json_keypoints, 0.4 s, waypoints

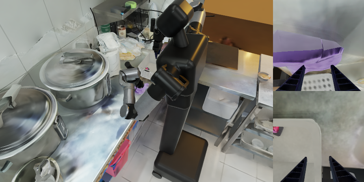R 273 -379 83, 1 12 -99, 1 -99 -12, 43. L 279 -45 25, 4 -48 -88, 100 -4 6, 51. Camera -158 812 995, 32 -60 -73, -88 -47 0
{"right": {"points": [271.4, -393.0, 202.1, 272.8, -347.4, 86.6, 273.6, -410.2, 79.2]}, "left": {"points": [275.0, 13.0, 129.9, 314.7, -46.1, 26.9, 243.9, -43.4, 22.6]}}

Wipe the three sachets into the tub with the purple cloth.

{"right": {"points": [270.7, -394.9, 210.7, 272.3, -349.2, 95.2, 272.9, -412.6, 87.8]}, "left": {"points": [275.1, 13.1, 137.7, 315.2, -46.2, 35.0, 243.8, -43.4, 30.4]}}
